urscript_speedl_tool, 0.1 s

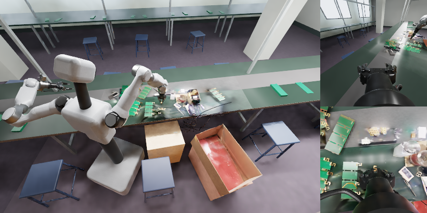R 16 1089 987, -1 99 13, 100 0 5, 14. L -909 928 1062, 62 57 54, 65 1 -76, 88. Camera 1115, 0 76 65, 100 0 0

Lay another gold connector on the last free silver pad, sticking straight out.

speedl(in_tool([-0.011, -0.035, -0.034, 0.14, -0.05, -0.73]), a=5) # right
rq_move(255) # right
speedl(in_tool([0.000, 0.000, 0.000, 0.00, 0.00, 0.00]), a=5) # left
rq_move(0) # left
